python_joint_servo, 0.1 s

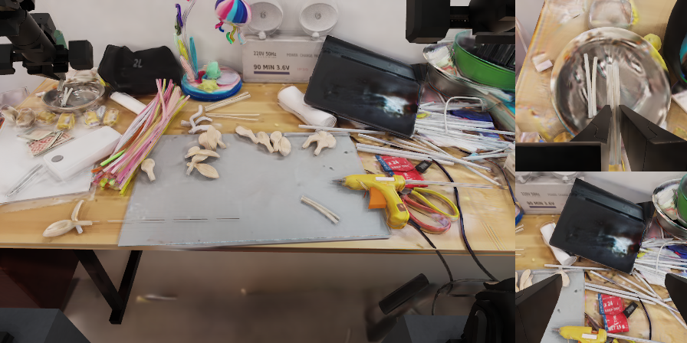R joints 1 70 73 -44 1 0, 351 -303 276, 75 0 -66, 1 -100 1, 86. L joints 11 134 117 -43 0 0, 564 423 84, 49 10 -87, 19 -98 0, 5. Camera -122 -27 456, 72 -1 -69, 1 -100 2
right.servo_j([0.024, 1.226, 1.276, -0.775, 0.015, 0.000])
right.gripper.move(0.086)
left.servo_j([0.196, 2.337, 2.049, -0.758, 0.005, 0.002])
left.gripper.move(0.005)

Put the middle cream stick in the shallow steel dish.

left.servo_j([0.194, 2.378, 2.072, -0.738, 0.000, 0.002])
left.gripper.move(0.001)
